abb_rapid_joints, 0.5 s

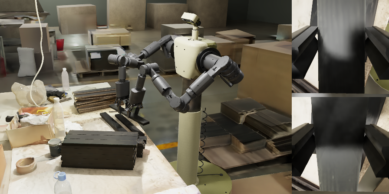R joints -26 106 58 -47 24 109 109, 468 -70 149, 0 1 -100, -95 -31 0, 47. L joints -133 -100 150 -92 -36 99 -1, 437 27 154, 11 -33 -94, -95 -30 -1, 47. Camera 951 1673 903, -33 -88 -34, -94 35 0
T_ROB_R: MoveAbsJ [-25.8,106.0,57.5,-47.4,24.2,108.7,108.9], vmax, fine, tool0;
T_ROB_R: g_MoveTo 47.3;
T_ROB_L: MoveAbsJ [-133.2,-100.3,149.7,-91.7,-35.8,98.6,-1.0], vmax, fine, tool0;
T_ROB_L: g_MoveTo 47.1;

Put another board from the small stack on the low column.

T_ROB_R: MoveAbsJ [-24.7,106.2,57.8,-46.9,24.3,109.5,109.0], vmax, fine, tool0;
T_ROB_R: g_MoveTo 77.3;
T_ROB_L: MoveAbsJ [-133.0,-100.2,149.6,-92.0,-35.6,98.8,-1.6], vmax, fine, tool0;
T_ROB_L: g_MoveTo 34.2;
